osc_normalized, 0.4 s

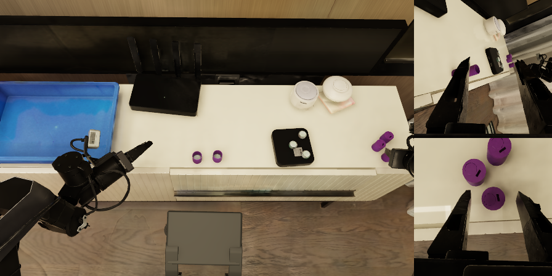R 518 -530 60, 64 -3 -77, -4 -100 1, 42. L 472 150 145, 71 -69 -13, -26 -43 86, 41. Camera 150 1 854, 44 0 -90, 3 -100 2

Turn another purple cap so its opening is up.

[0.001, -0.002, -0.090, 0.000, 0.000, 0.000, 0.17, 0.000, 0.000, 0.000, 0.000, 0.000, 0.000, 0.18]
